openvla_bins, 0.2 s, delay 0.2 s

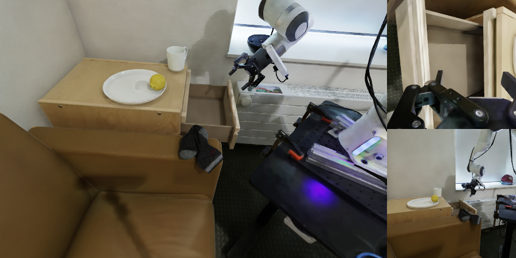R 181 -200 811, -72 62 32, -69 -58 -43, 89. Camera 662, 6 -71 -70

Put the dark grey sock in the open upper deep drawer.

113 138 113 131 144 111 255
